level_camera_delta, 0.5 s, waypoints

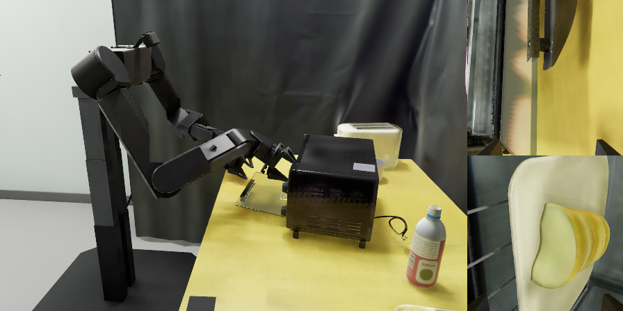R 192 473 1132, 82 53 -21, 52 -85 -12, 60. L 52 540 1306, 55 35 -76, -42 90 12, 50. Camera 589, 0 34 94, 100 0 0

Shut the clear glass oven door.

R390478432499494473505 L515502488500500500499
